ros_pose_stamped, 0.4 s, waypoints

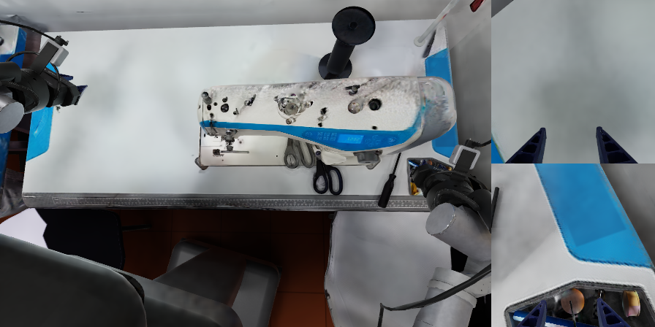R 438 -516 23, 67 -5 -74, -7 -100 0, 40. L 403 417 109, 54 4 -84, -28 -93 -22, 40. Camera 208 -150 843, 13 12 -98, 26 -96 -8
right_pose: {position: {x: 0.4380, y: -0.5161, z: 0.0228}, orientation: {x: 0.933, y: -0.032, z: 0.358, w: 0.014}}
right_gripper: {position: 0.0397}
left_pose: {position: {x: 0.4034, y: 0.4170, z: 0.1088}, orientation: {x: -0.945, y: 0.168, z: -0.272, w: 0.071}}
left_gripper: {position: 0.0404}

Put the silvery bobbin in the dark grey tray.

right_pose: {position: {x: 0.4304, y: -0.5156, z: 0.0443}, orientation: {x: 0.933, y: -0.032, z: 0.358, w: 0.014}}
right_gripper: {position: 0.0601}
left_pose: {position: {x: 0.4035, y: 0.4168, z: 0.1089}, orientation: {x: -0.945, y: 0.168, z: -0.271, w: 0.070}}
left_gripper: {position: 0.0403}
